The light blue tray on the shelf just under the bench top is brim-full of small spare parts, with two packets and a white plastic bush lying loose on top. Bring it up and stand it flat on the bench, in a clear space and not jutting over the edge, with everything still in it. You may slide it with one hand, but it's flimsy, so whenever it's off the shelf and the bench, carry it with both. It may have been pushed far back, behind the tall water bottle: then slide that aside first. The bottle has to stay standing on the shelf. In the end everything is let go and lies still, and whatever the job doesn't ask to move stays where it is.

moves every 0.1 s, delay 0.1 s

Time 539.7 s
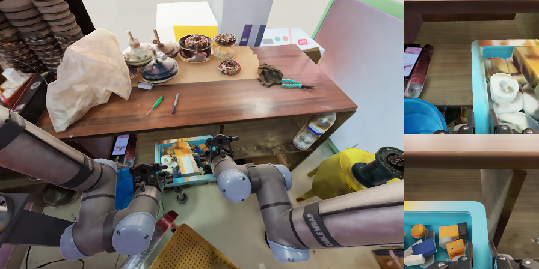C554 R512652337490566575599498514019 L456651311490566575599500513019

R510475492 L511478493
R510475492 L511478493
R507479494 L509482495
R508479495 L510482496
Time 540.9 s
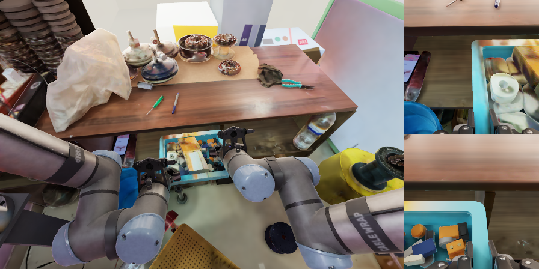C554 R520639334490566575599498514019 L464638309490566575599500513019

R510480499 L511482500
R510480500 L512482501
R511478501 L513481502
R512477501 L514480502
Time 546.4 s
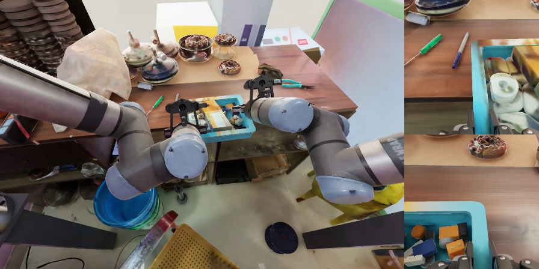C554 R540618365490565575599499514019 L484617339490566575599500513019

R501499520 L503501521
R502499521 L503501523
R502500523 L503501525
R502500524 L503501526
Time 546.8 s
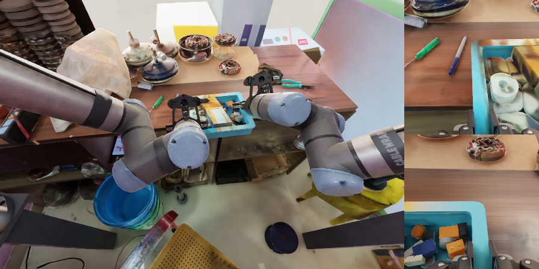C554 R540619369490566575599499514019 L485618344490566575599500513019

R502500524 L504501526
R502500524 L504501526
R502500525 L504501526
R502499519 L503501521
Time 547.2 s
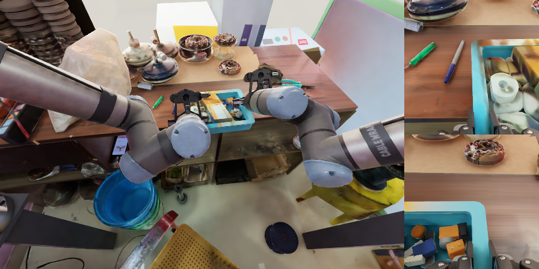C554 R541619375490566575599499514019 L486618349490566575599500513019

R502499519 L503501521
R502499519 L503501521
R502499521 L503501523
R502499523 L503501525
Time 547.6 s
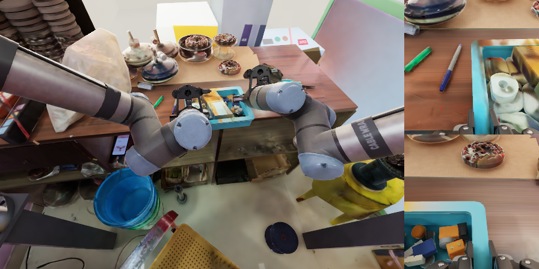C554 R542620380490566575599499514019 L487619354490566575599500513019

R502499524 L503501526
R502499524 L503501526
R502500525 L503501526
R502499521 L503501523
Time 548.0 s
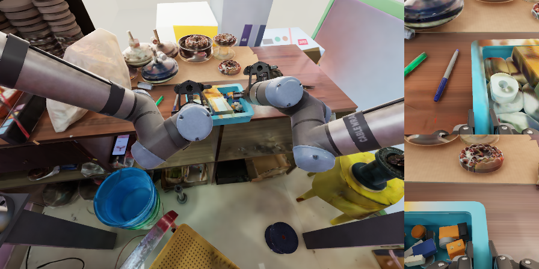C554 R543620386490566575599499514019 L488619361490566575599500513019

R502500521 L503501523
R502499522 L503501523
R502499523 L503501524
R502499523 L503501525
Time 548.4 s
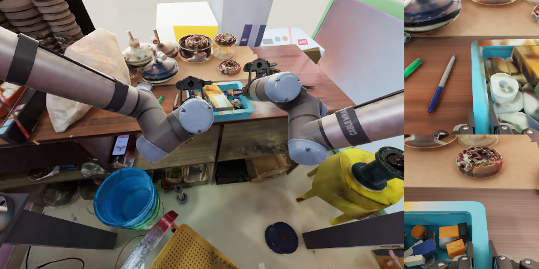C554 R544620391490566575599499514019 L488619365490566575599500513019

R502499523 L503501524
R502499519 L503501520
R501499517 L503501519
R501500516 L502501518
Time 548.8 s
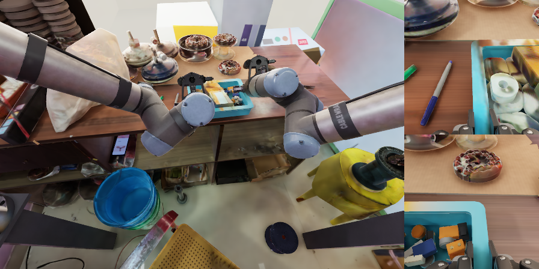C554 R545621396490566575599499514019 L489620370490566575599500513019

R501500515 L502501517
R501500515 L502501516
R500499511 L502501513
R500500510 L501502512
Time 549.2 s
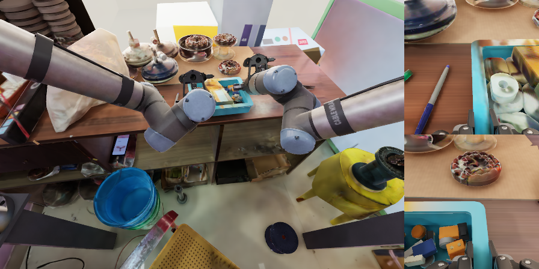C554 R545621400490566575599499514019 L490620374490566575599500513019

R500501509 L501503510
R500502508 L501504510
R500503508 L501504509
R500503507 L501504509
